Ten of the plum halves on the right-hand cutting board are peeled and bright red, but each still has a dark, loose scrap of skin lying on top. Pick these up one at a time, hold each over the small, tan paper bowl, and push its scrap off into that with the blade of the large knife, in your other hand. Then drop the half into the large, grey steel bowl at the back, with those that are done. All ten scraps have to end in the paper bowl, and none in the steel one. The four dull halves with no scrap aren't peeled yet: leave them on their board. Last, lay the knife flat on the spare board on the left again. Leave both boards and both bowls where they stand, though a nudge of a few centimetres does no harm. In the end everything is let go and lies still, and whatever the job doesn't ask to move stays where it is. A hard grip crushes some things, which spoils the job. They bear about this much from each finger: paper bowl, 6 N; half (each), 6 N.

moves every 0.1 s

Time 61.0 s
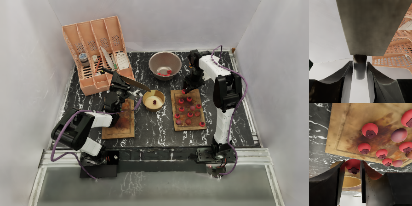C561 R545722393497600496542497409026 L449686397512495599470595509022

R450482496500509507500
R448485496499508507500
R447488495498508507500
R446490495497508507500
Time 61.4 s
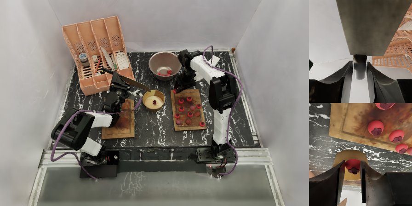C561 R531720392493600496537499407026 L449686397512495599470595509022

R445490493497508508500
R444490492496507508500
R446489492497507509500
R458489494497506507500
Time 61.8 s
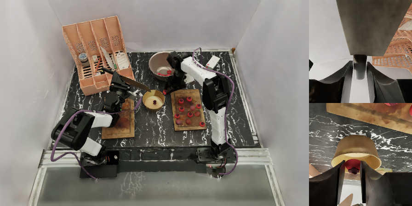C561 R517721390489599494533498406026 L449686397512495599470595509022

R463489493497505508500
R466488496498505508500
R466488496499504508500
R465488496499502508500
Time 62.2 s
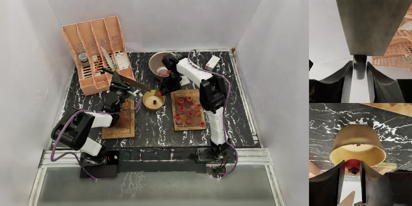C561 R511721388486599492530497405026 L449686397512495599470595509022

R467488497500502508500
R471488499500502508500
R475488499500502507500
R477488499500501507500
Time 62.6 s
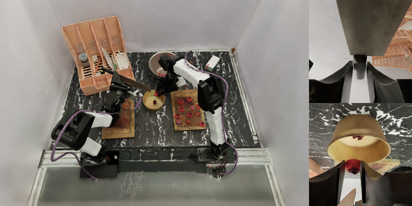C561 R506721387483598492528497404026 L449686397512495599470595509022

R477488498500501507500
R479488498500500506500
R483488498500500505500
R487489499500500504500
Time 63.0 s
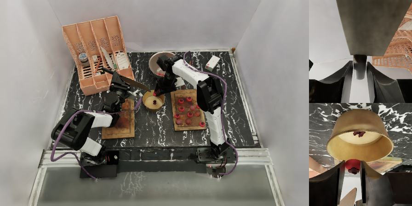C561 R504721387482598492528498404026 L449686397512495599470595509022

R489489499500500504500
R490489499500500504500
R490489499500500504500
R490489499500500504500
R489489499500500504500
R489489499500500504500
R490490499500500503500
R493493498
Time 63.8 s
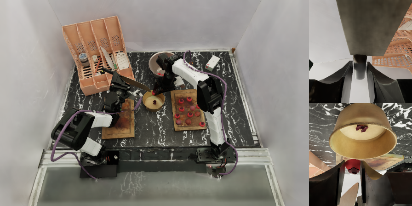C561 R502719388479597493528500404026 L449686397512495599470595509022

R496497496
R500500496
R502501497
R502501499
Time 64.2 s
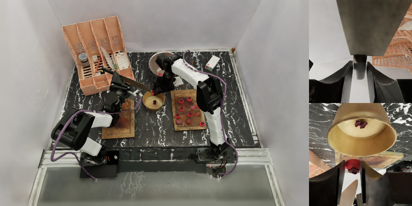C561 R501718387478597492528499404026 L449686397512495599470595509022

hold
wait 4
R496498498498499503500 L501499499
R491495494496499506500 L503499499500501500490
R489494492495499508500 L504499499
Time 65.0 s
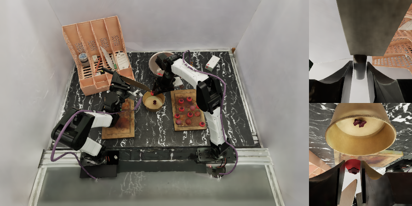C561 R500718386476597490528497404026 L449686397512495599470595509022

R489493492495499508500 L503498499
R490493492495499508500 L504498499500501500490
R491493492495499508500 L506498498
R490493492495499508500 L506499498500502500490
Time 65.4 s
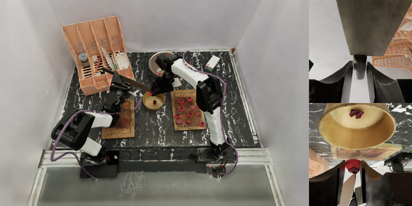C561 R498716384471595486529495404026 L450686396513495599470595509022

R490492492495499508500 L506499498
R489491491495499509500 L506499498
R488490490494499510500 L507499498500502500490
R487489490494499510500 L508500498
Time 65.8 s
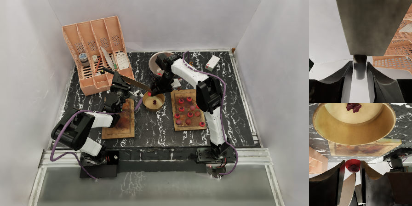C561 R496715383467593483530493405026 L451686396514494599471595510022

R487488490494499510500 L507501498499502501490
R490490492495499509500 L506501499
R493492494497499506500 L504502499
R501500501502500499500 L500501500
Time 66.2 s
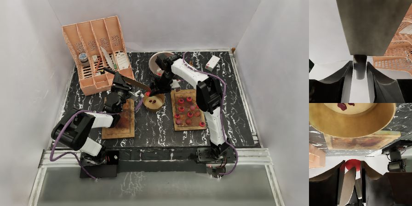C561 R494713381461590479531491405026 L452686396515494599471595510022

R508506506505500494500 L497501501499499501490
R510507507506500493500 L496501501
R512509509507500491500 L495501501
R513509510508501491500 L494501502499498501490
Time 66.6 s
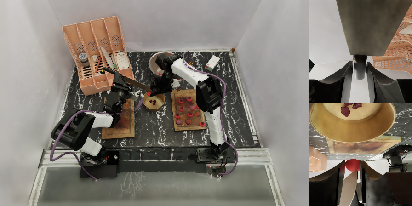C561 R496715383466592482530493405026 L452686396515494599471595510022

R513509510507501491500 L493501502
R512508510507500492500 L492501502
R512507509506500492500 L493501502
R512506509506500492500 L493501502
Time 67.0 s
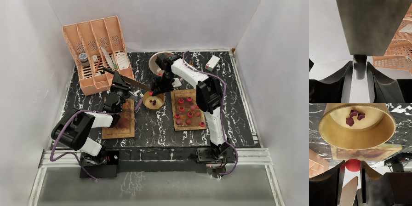C561 R498717385472595487529495404026 L450686396514494599471595510022

R512506509506500493500 L494501502
R511506508506500493500 L494501502499498501490
R509504506505500495500 L496501502
R506503504503500497500 L497501502
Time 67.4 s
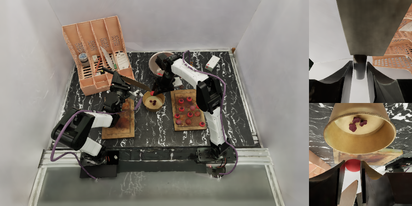C561 R500718386476597490528497404026 L450686396513494599471595510022

R504502503503500498500 L497501502
R504501503 L497501502
R504501503 L497500502
R503501502 L498499502
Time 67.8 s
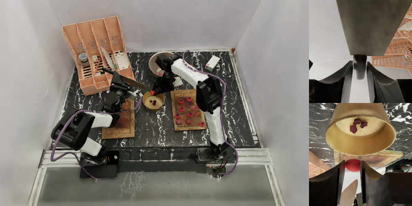C561 R500718386477597491528497404026 L449686397512495599470595508022

R502501501 L499498501
L500497501
R501498501 L500495500
R500496501 L500495500
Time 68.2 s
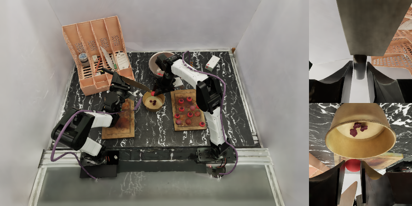C561 R501719387478597491528498404026 L449687397512496599469595507022

R499495500 L500495500
R499495500 L500495500
R500495500 L500495500
R500495500 L500496500
R500496500 L500496500
